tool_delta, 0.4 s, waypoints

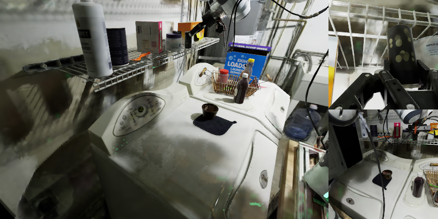R 148 127 1018, -67 68 29, -39 0 -92, 41. Camera 505, 2 53 85, 100 -3 0

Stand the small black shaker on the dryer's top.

R500501498500500500460
